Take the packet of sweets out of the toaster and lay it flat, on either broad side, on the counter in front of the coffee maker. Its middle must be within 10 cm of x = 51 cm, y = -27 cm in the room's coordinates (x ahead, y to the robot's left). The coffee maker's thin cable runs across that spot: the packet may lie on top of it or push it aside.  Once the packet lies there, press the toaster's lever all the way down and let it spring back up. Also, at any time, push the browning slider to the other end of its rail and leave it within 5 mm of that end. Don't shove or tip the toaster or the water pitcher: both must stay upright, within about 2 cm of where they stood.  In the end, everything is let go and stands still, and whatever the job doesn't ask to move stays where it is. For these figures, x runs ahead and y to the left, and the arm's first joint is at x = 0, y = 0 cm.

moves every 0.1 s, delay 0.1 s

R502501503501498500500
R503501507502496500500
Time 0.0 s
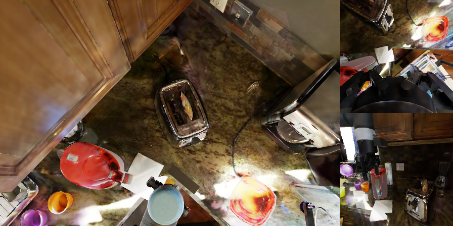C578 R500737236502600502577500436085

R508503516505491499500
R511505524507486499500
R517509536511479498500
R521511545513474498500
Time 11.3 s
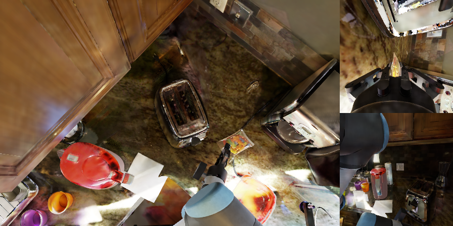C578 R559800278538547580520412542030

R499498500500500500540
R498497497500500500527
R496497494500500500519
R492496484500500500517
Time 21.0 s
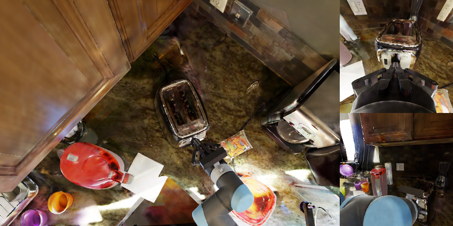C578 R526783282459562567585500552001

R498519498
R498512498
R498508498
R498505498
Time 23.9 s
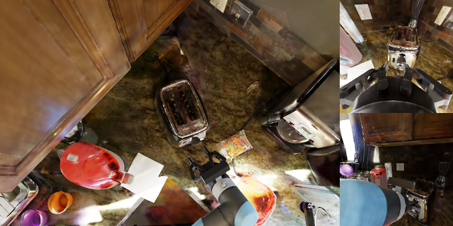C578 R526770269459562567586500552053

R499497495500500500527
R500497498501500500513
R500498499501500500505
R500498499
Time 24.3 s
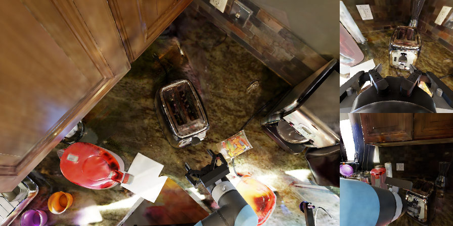C578 R525770268459562567586501552084

hold
hold
hold
hold
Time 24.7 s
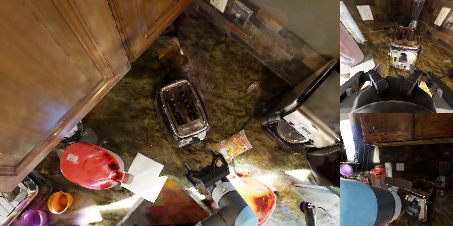C578 R525769267459561568586500552085

hold
hold
hold
hold
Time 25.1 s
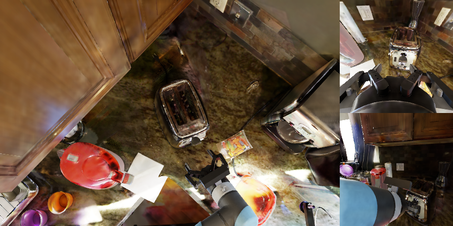C578 R525769267459561568586500552085

hold
hold
hold
hold
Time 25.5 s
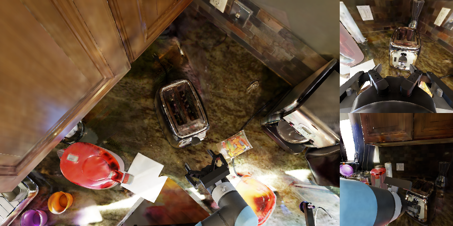C578 R525769267459561568586500552085

hold
hold
hold
hold
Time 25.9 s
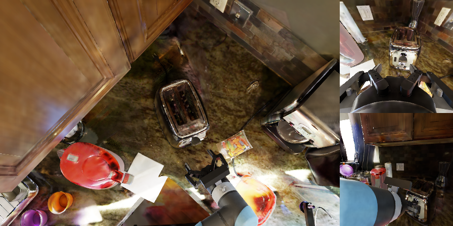C578 R525769267459561568586500552085

done
